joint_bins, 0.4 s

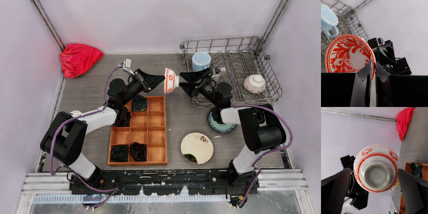R joints 13 97 36 65 -29 86, 391 -95 221, 74 67 7, 12 -3 -99, 80. L joints -30 92 46 55 19 -61, 367 4 270, 66 -74 13, -46 -27 84, 2. Camera -170 -5 965, 49 1 -87, -1 -100 -2

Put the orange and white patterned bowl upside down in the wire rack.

128 129 128 129 128 128 241 128 127 127 128 128 128 0
